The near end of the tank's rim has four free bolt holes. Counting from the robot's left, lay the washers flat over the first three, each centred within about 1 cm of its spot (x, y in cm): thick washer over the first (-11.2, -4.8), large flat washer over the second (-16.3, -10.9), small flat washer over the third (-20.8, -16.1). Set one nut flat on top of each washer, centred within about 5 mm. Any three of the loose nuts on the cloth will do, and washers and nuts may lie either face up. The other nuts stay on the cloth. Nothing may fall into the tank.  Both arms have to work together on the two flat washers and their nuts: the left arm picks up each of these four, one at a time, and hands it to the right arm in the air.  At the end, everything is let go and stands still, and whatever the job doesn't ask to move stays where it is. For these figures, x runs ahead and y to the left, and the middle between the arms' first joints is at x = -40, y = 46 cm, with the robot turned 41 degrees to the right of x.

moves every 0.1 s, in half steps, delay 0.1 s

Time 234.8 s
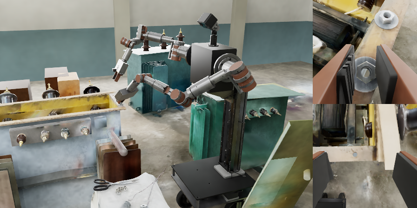C520 R422651803454587483466500594056e468585892 L437675746449571548568499573023e533634660

L498500499500500500506
hold
hold
hold
L501486496500500500521
L503472493500500500521
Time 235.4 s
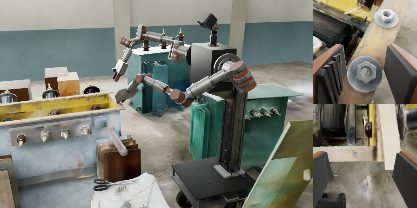C520 R422651803454587483466500594056e468585892 L437675746449571548569499573042e533634660

L505458476499500502506
L510450463
L512446445
L515440431
L516440423
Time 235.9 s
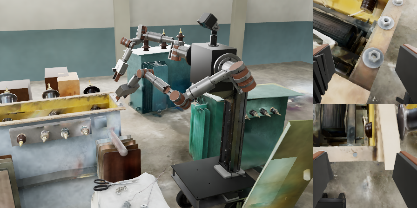C520 R422651803454587483466500594056e468585892 L440663736449572548569500572056e531633650

L516442423
L519444422
L519446422
L515452431
L513460441
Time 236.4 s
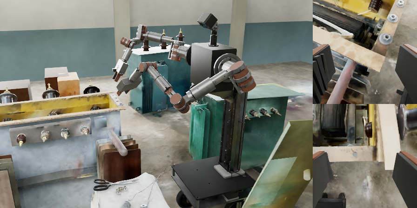C520 R422651803454587483466500594056e468585892 L445650718449572548569500572056e531632634

L510470457
L506478468
L502488484
L500496494
hold
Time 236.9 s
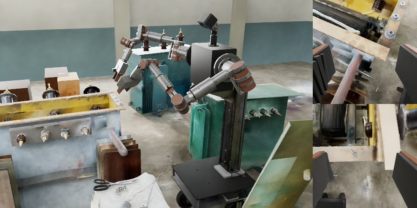C520 R422651803454587483466500594056e468585892 L447643708449571548569500573056e532630626

hold
hold
hold
hold
hold
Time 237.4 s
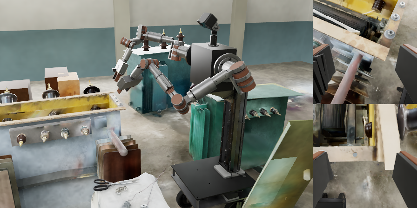C520 R422651803454587483466500594056e468585892 L447643708449571548569500573056e532630626

hold
hold
hold
hold
hold
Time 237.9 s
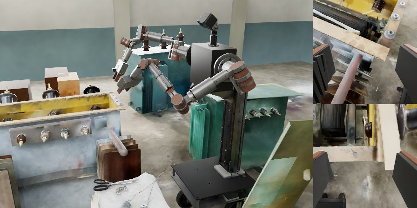C520 R422651803454587483466500594056e468585892 L447643708449571548569500573056e532630626

hold
hold
hold
hold
hold
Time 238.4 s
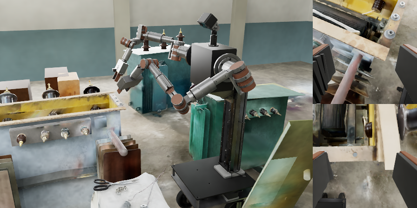C520 R422651803454587483466500594056e468585892 L447643708449571548569500573056e532630626

done
